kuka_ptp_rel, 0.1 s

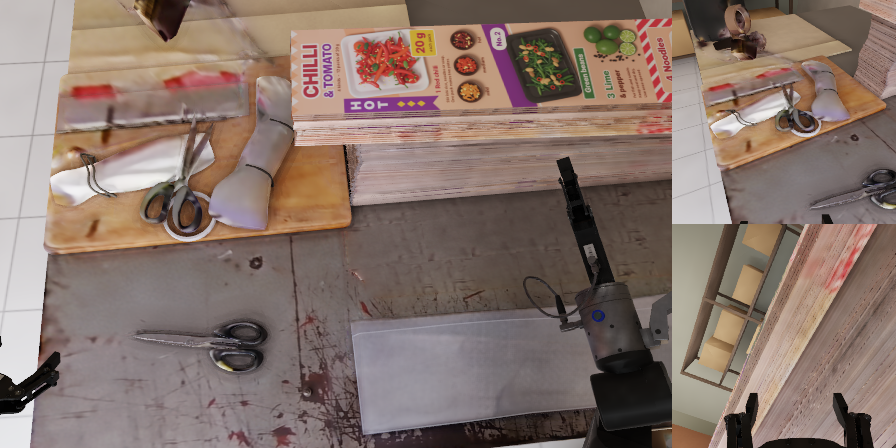R joints -5 -11 14 -133 68 32 -29, 495 -249 243, 100 3 -2, 0 -41 -91, 70. L joints 27 42 -57 -120 -17 56 -67, 364 425 182, 75 -30 -59, -38 -92 -1, 70. Camera 189 68 898, 39 -4 -92, -10 -99 0

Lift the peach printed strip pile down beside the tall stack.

R: PTP_REL {A1 0.54, A2 0.34, A3 -3.99, A4 0.14, A5 1.86, A6 -7.53, A7 -2.76}
